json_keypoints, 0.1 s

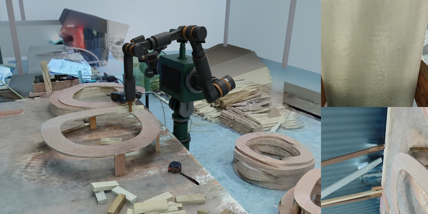R 175 -491 466, 97 4 -26, -26 1 -97, 72. L 514 375 352, 0 -1 -100, 30 96 -1, 38. Base. Head 30 45. Camera 995 1621 841, -43 -83 -34, -89 46 0
{"right": {"points": [59.2, -495.6, 497.1, 186.9, -491.1, 510.4, 163.0, -490.6, 421.6]}, "left": {"points": [513.2, 375.9, 472.2, 522.1, 402.8, 352.1, 504.9, 347.3, 352.4]}, "base": [0.0, 0.0, 0.000], "head": [0.524, 0.784]}

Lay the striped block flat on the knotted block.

{"right": {"points": [59.1, -495.5, 497.2, 186.9, -491.2, 510.3, 163.0, -490.7, 421.6]}, "left": {"points": [523.3, 361.2, 455.8, 527.0, 374.9, 336.2, 520.9, 355.9, 335.5]}, "head": [0.524, 0.783]}
